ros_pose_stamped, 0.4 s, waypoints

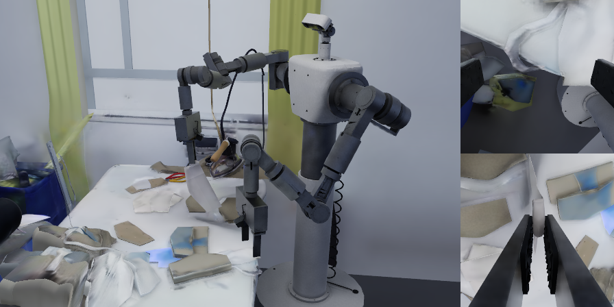R 561 36 250, -4 16 -99, 55 83 11, 8. L 479 422 87, -1 1 -100, -3 -100 -1, 94. Camera 978 1620 872, -32 -88 -34, -94 34 0
right_pose: {position: {x: 0.5615, y: 0.0363, z: 0.2505}, orientation: {x: -0.283, y: -0.955, z: -0.073, w: 0.044}}
right_gripper: {position: 0.0081}
left_pose: {position: {x: 0.4788, y: 0.4222, z: 0.0874}, orientation: {x: -1.000, y: 0.013, z: 0.004, w: 0.004}}
left_gripper: {position: 0.0936}

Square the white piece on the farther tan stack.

right_pose: {position: {x: 0.5655, y: 0.0359, z: 0.2496}, orientation: {x: -0.224, y: -0.973, z: -0.053, w: -0.022}}
right_gripper: {position: 0.0000}
left_pose: {position: {x: 0.4773, y: 0.4222, z: 0.0859}, orientation: {x: -1.000, y: 0.013, z: 0.005, w: 0.004}}
